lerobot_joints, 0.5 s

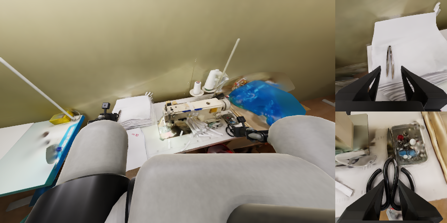R joints 4 68 -20 -89 57 13 -7, 454 -443 13, 62 6 -78, 9 -100 0, 33. L joints 9 25 32 -98 4 37 -38, 537 486 113, 79 -2 -61, -3 -100 -1, 49. Torso joints 693. Base. Camera 63 61 669, 68 2 -74, 0 -100 -2
{"right_j1.pos": 3.7, "right_j2.pos": 68.2, "right_j3.pos": -19.7, "right_j4.pos": -88.8, "right_j5.pos": 56.5, "right_j6.pos": 13.5, "right_j7.pos": -6.6, "right_grip.pos": 37, "left_j1.pos": 9.0, "left_j2.pos": 25.4, "left_j3.pos": 32.3, "left_j4.pos": -98.2, "left_j5.pos": 3.9, "left_j6.pos": 36.5, "left_j7.pos": -38.4, "left_grip.pos": 55, "t1.pos": 692.9, "forward.pos": 0.0, "left.pos": 0.0, "turn_left.pos": 0.0}

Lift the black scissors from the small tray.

{"right_j1.pos": 5.2, "right_j2.pos": 74.5, "right_j3.pos": -20.2, "right_j4.pos": -93.9, "right_j5.pos": 60.5, "right_j6.pos": 13.5, "right_j7.pos": -6.5, "right_grip.pos": 0, "left_j1.pos": 9.0, "left_j2.pos": 25.4, "left_j3.pos": 32.3, "left_j4.pos": -98.2, "left_j5.pos": 3.9, "left_j6.pos": 36.5, "left_j7.pos": -38.4, "left_grip.pos": 56, "t1.pos": 692.9, "forward.pos": 0.0, "left.pos": 0.0, "turn_left.pos": 0.0}
